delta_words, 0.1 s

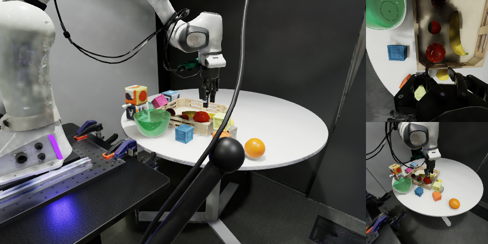R 110 313 943, 3 100 8, 54 -9 84, 54. Camera 437, 0 39 92, 100 0 0

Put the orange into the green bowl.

R right 25 up 5 near 34 tipnear 1 close 1
